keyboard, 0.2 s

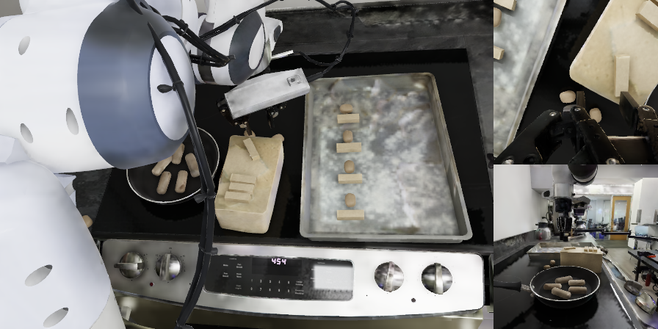R -104 740 635, -2 100 0, -95 -2 -30, 42. Camera 872, -14 80 59, 99 17 0

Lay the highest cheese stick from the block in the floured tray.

> a12 f3 s8 q1
